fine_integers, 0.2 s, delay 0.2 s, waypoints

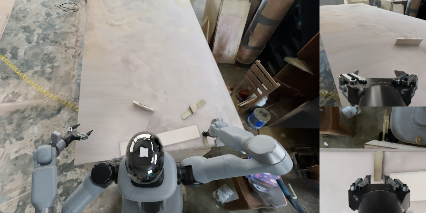R 287 -380 830, 19 2 -98, -15 99 -1, 34. L 297 431 939, 73 -35 -59, -41 -91 3, 101. Camera -92 -43 1996, 46 -1 -89, 1 -100 1
28662,-37991,82990,-2284,29405,22,3426,29709,43097,93936,25694,-5284,12937,10100

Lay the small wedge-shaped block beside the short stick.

31652,-36961,85990,-106,29455,-111,7572,29709,43097,93936,25694,-5284,12937,10100
